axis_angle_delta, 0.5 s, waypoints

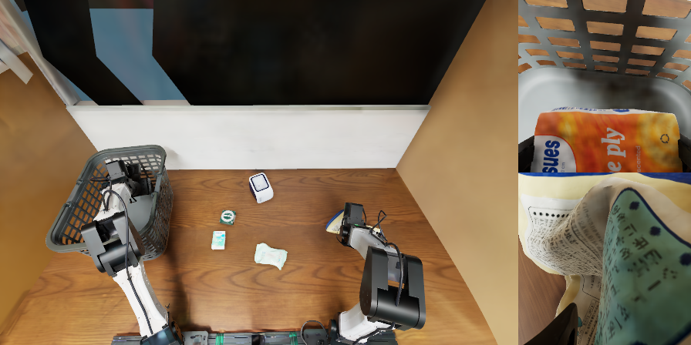R 337 -408 74, 34 -51 -79, -78 32 -54, 39. L 534 498 133, 60 17 -78, 24 -97 -3, 70. Camera -40 -1 871, 67 -2 -74, -2 -100 1

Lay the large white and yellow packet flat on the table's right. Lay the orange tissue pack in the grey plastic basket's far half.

right position: -1.7 0.2 -3.8; rotation: 0.22 0.97 -0.10 4.9; gripper: 3.5
left position: -0.5 0.3 -7.2; rotation: -0.63 0.68 0.37 3.8; gripper: 6.4
